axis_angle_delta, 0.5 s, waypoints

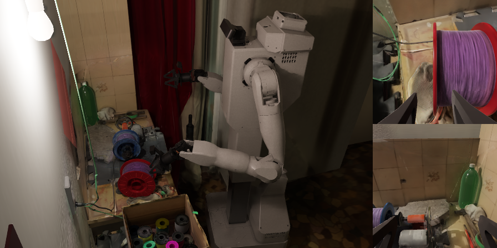R 451 -288 421, 100 5 -5, 5 -100 -1, 89. L 555 287 209, 78 -5 -62, -6 -100 0, 38. Camera 495 1589 1370, -7 -82 -56, -100 9 0

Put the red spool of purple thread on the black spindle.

right position: 0.0 0.0 0.0; rotation: -0.86 0.52 -0.01 0.1; gripper: 8.9
left position: 1.7 -0.1 -1.0; rotation: 0.24 -0.77 0.59 0.7; gripper: 3.0
